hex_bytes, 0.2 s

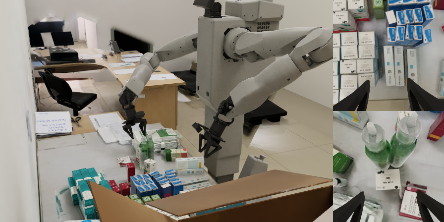R -148 776 1754, 33 81 -48, -82 0 -57, 71. L 159 694 1389, -46 87 -15, -32 0 95, 52. Camera 925, 0 34 94, 100 0 0

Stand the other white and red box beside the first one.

7D67F884B8308087DB32C8008008008008008006BB
